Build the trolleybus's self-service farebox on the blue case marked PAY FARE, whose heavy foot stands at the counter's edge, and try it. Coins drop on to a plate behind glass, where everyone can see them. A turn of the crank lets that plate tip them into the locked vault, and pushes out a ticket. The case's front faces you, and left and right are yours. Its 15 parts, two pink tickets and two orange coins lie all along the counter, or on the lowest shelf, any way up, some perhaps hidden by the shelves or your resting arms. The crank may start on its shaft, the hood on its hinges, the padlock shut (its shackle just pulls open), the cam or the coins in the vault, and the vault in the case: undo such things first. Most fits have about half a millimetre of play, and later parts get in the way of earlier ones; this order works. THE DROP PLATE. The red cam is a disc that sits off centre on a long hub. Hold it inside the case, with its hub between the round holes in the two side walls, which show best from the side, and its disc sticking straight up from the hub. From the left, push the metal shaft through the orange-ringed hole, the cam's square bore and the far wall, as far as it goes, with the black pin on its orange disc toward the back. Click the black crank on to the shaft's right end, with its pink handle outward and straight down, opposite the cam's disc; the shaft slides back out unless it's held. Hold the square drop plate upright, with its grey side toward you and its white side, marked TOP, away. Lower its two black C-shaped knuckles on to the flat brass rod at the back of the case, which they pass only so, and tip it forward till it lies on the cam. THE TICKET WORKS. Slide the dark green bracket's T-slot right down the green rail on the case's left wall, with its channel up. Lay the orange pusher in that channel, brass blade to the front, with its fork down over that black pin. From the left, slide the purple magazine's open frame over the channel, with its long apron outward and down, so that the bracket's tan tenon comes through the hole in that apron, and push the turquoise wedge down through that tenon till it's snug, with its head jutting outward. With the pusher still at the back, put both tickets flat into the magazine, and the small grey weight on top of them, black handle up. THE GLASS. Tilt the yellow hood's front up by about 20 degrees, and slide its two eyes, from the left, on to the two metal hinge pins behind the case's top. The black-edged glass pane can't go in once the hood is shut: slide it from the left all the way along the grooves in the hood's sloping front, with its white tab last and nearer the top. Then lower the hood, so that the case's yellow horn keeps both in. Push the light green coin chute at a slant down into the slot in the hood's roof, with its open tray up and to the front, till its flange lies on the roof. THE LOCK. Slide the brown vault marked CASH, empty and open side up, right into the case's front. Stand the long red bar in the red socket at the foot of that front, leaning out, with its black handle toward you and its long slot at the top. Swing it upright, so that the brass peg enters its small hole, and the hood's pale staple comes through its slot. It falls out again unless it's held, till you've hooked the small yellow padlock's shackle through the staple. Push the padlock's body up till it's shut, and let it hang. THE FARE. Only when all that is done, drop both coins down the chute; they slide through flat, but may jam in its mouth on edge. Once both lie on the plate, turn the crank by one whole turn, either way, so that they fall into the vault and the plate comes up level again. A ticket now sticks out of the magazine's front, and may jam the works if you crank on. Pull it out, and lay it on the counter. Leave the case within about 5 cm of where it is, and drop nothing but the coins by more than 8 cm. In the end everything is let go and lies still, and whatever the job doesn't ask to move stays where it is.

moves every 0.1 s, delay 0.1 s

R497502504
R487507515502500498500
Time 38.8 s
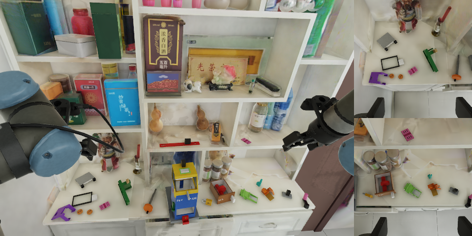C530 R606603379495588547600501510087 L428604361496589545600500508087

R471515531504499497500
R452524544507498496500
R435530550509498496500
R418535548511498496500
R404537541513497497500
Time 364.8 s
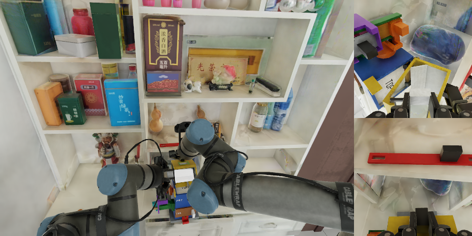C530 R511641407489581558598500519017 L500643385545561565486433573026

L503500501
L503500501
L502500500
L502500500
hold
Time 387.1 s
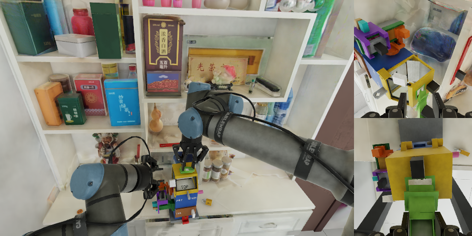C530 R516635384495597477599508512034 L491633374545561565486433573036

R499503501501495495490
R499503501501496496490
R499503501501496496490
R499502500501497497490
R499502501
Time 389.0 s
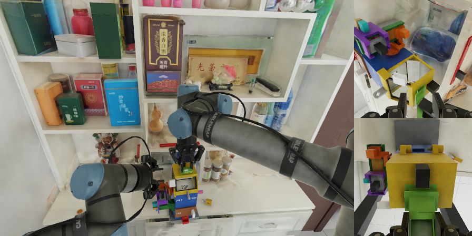C530 R515638386504598479598500520034 L491633374545561565486433573036

R500502503
R500502503
R500502503
R500502502
R500502502
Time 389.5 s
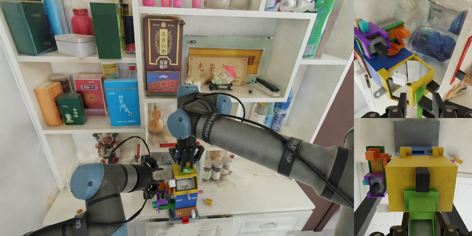C530 R515639387504598479598500520034 L491633374545561565486433573036

R500502502
R500502502
hold
hold
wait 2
R500501501500500501518
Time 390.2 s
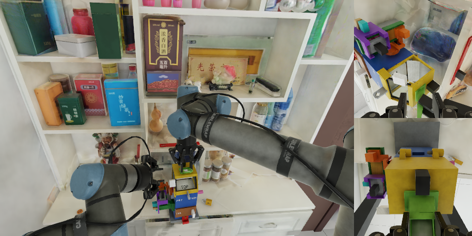C530 R515640387504598479598500520034 L491633374545561565486433573036

R500501501500500501518
R500501500500500500518
R500500499499500500512
hold
hold
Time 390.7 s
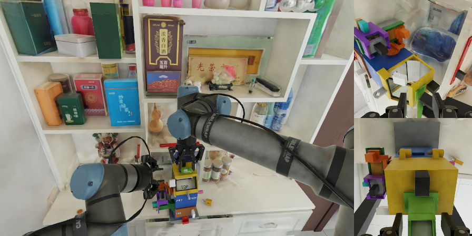C530 R515640387504598479598501520052 L491633374545561565486433573036

hold
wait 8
R500491502
R499475506
R499468507
R500480505
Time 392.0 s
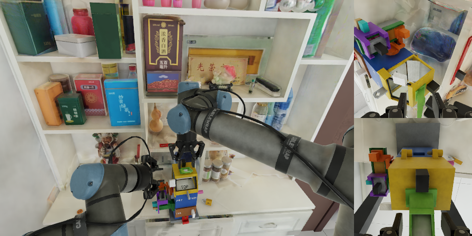C530 R515635388503598478598501520052 L491633374545561565486433573036

R501494501
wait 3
R502499497501499500500
R507496489502496503500
R515491477505491507500
R523487465507486511500
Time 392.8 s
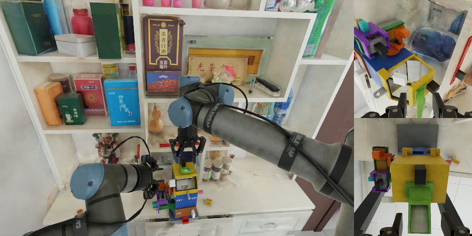C530 R516631387502598480597503523052 L491633374545561565486433573036

R529488455509482513500
R534493450509480514500
R537499448510479514500
R538505450511480514500
R535511453511481513500
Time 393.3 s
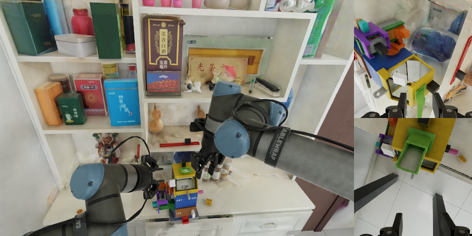C530 R531628367486599491585517551052 L491633374545561565486433573036

R531514460510484511500
R523514470508487508500
R515510482505492506500
R506505492503496503500
R501501498
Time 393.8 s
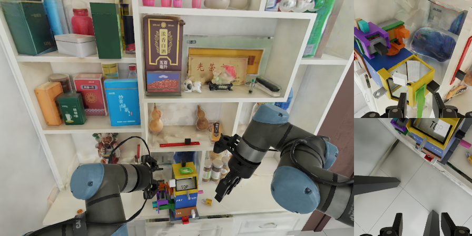C530 R542633353473596499569520569052 L491633374545561565486433573036

hold
hold
hold
R500505505
R498518518501498500500
R497538536502496499500
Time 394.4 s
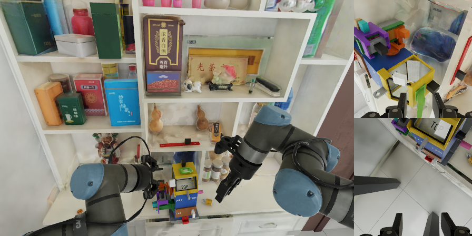C530 R542634354472596500569520570052 L491633374545561565486433573036

R499557550504494499500
R507571558505493498500
R517579559505492498500
R526580553504492498500
R531575543504493499500
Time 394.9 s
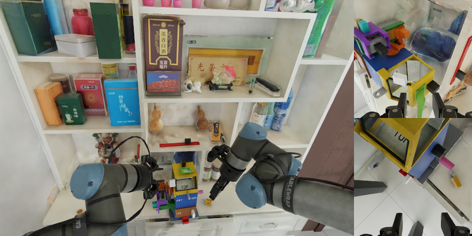C530 R545662377474596504561514578052 L491633374545561565486433573036

R529560530503494499500
R520540518502496499500
R509518507
R502505502
hold
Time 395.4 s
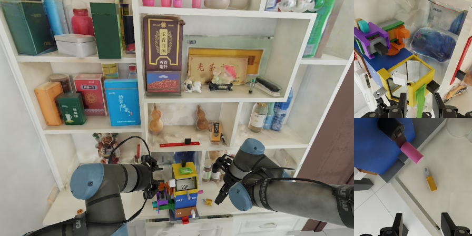C530 R554682387474596505556510582052 L491633374545561565486433573036

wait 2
R497503503501497500500
R489512510504490502500
R479522518509482505500
R474529521511476506500
R476529517511477505500
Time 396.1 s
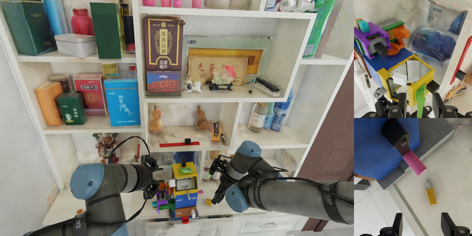C530 R549687392470595508543506590052 L491633374545561565486433573036

R483522511508483503500
R492510505504492502500
R498504501
hold
hold
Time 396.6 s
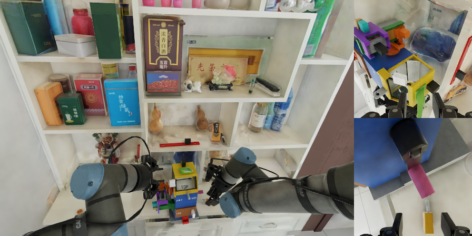C530 R544694395464593510525499597052 L491633374545561565486433573036

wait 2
R499503499
R499506498
R499508497
R500507497
R500506497
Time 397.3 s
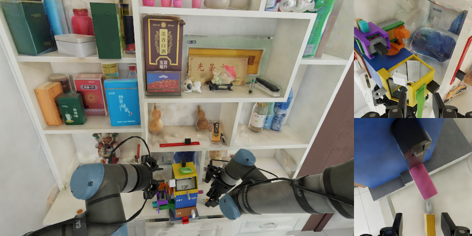C530 R543696395464593510525499597052 L491633374545561565486433573036

R500505496
R500505496
R500503497
R500502497
R500501496
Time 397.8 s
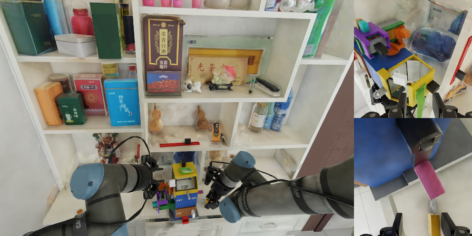C530 R543697394464593510525500597052 L491633374545561565486433573036

R500501495
R499500496
R499500496
R499500497
R500499498
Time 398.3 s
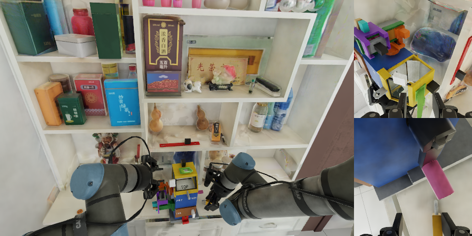C530 R542698392464593510525500597052 L491633374545561565486433573036

R500499498
R500499497
R500500497
R500499497
R500500497
